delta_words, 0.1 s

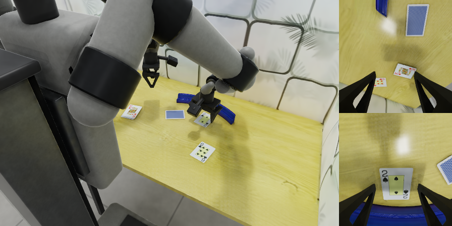R 145 618 742, -1 100 1, -79 -1 62, 79. L -76 504 848, 1 100 0, 2 0 -100, 75. Camera 644, 0 63 78, 100 0 0

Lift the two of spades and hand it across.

R right 1 down 2 near 1 tipright 1 open 2 L right 1 down 3 near 3 tipnear 1 open 1
